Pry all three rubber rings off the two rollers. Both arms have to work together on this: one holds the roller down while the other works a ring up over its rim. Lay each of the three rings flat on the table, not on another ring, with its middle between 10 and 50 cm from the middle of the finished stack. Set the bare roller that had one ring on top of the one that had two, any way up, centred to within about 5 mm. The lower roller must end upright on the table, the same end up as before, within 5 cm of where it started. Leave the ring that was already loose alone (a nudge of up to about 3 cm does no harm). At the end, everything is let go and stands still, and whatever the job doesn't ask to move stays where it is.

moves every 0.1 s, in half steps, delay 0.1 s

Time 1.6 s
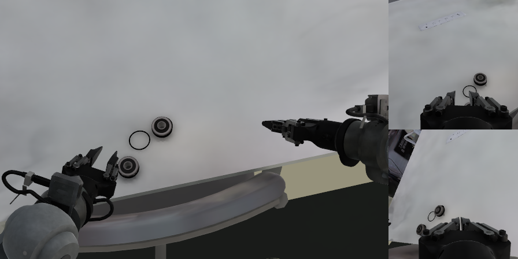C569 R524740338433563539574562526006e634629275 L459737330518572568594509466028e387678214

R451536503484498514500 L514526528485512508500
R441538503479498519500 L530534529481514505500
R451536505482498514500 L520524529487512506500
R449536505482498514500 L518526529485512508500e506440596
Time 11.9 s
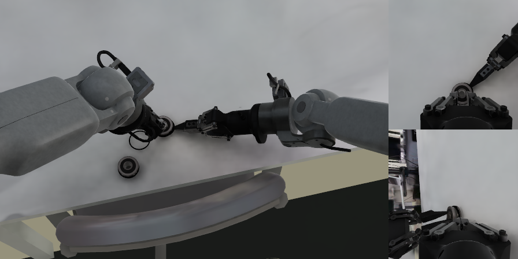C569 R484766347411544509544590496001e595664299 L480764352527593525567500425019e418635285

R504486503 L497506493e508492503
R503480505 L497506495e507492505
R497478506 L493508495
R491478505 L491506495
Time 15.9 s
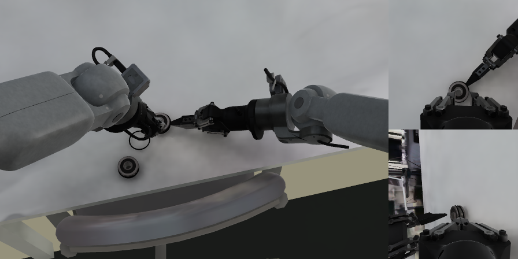C569 R482763348411544510543590497001e595663300 L479761351527593525567501425027e419629285

R499508492 L500518502
R499506492 L500516500
R499506494 L500514500
R499504496 L498512500
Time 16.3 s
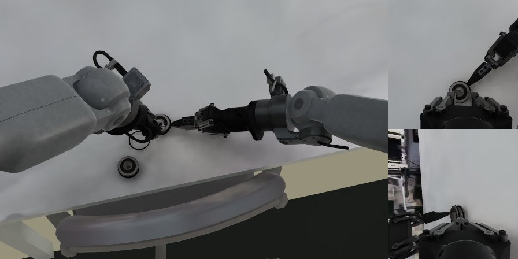C569 R482764348411544510544590497001e595664300 L479763352527593525567501425027e419631285

L498512500
L498510498500500500481
L500506500500500500481e496510497
L501506496498502500487
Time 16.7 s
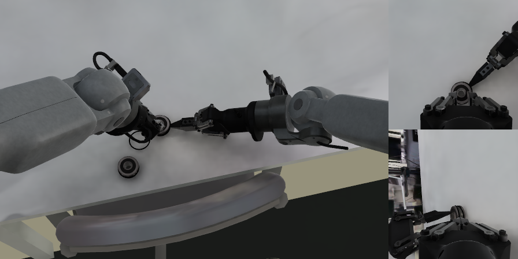C569 R482764347411544509544590497001e595664300 L479764352527593526567502426019e419632285

L503506494498502500491
L503504496498500500491
L501504496500500500491
L501504496
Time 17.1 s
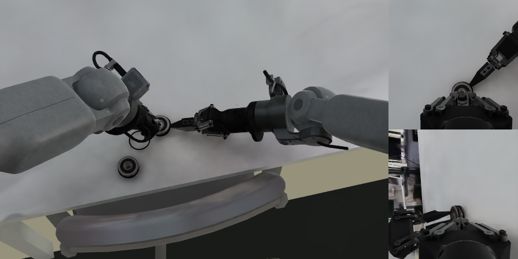C569 R482764347411544509544590497001e595664300 L479764352527593526567501425019e419632285

L503504494
L503506494
L503508496
L501508496
L501506494
L501506494
L501508494
L501506494
L501506494
L501506494
L501506494
L501508494
L501506494
L501506494
L501506494
L501506494
R502498498 L501506494
R504496499 L501506494
R504492501 L501508494
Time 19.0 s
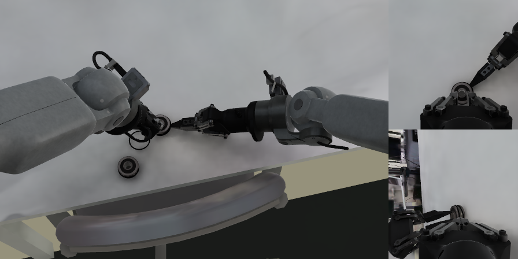C569 R482764348411544510544590497001e595664300 L479764352528592526567501426019e419632285

R504488501 L501506494
R500486500 L499506494
R496484501 L497506493
R492482503 L497506495
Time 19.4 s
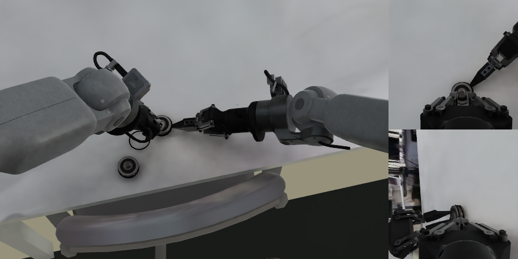C569 R483764347411545510545589497001e596663300 L479764352528592526567501425019e419632285

R490478503 L497506495
R488478502 L497506495
R487476504 L497506495
R487476504 L497506495
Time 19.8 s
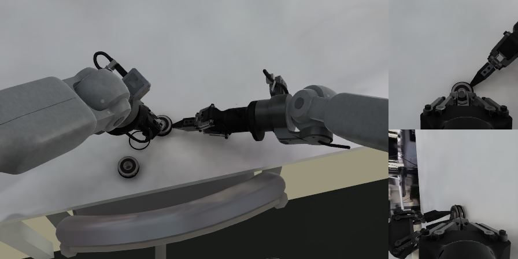C569 R483764347412546510546589496001e596662300 L479764352528592526567501425019e419632285

R488478502 L497506495
R488478502 L497506495
R487478504 L497506495
R487478504 L497506495
R488478502 L497506495
R490480503 L497506495
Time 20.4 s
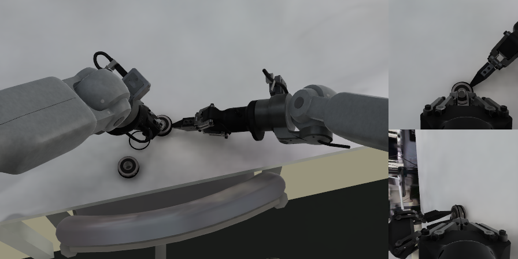C569 R483763347412546510546589496001e596662300 L479764352528592526567501425019e419632285

R490482503 L497506495
R507508507 L497506495
R510512503 L497506493
R508510503 L497506493
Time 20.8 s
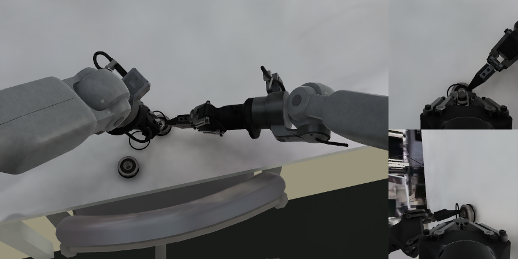C569 R480759347410543509543590497001e596662300 L479764352528592526567501425019e419632285

R508510501 L497506493
R506508501 L497506493
R504506499 L499506494
R505506497 L499506494
